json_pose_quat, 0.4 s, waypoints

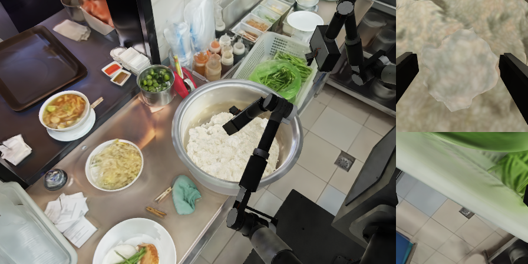R 396 -414 165, 3 2 -100, 67 -74 1, 82. L 527 -59 77, 42 -8 -90, -17 -99 1, 51. Camera 228 522 1043, 33 -41 -85, -78 -62 0
{"right": {"position": [0.396, -0.414, 0.165], "rotation": [0.002, -0.933, -0.358, -0.016], "gripper": 0.082}, "left": {"position": [0.527, -0.059, 0.077], "rotation": [0.023, 0.972, -0.082, 0.218], "gripper": 0.051}}

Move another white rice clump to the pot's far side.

{"right": {"position": [0.397, -0.412, 0.167], "rotation": [0.003, -0.933, -0.359, -0.018]}, "left": {"position": [0.527, -0.059, 0.076], "rotation": [0.023, 0.972, -0.082, 0.217], "gripper": 0.034}}
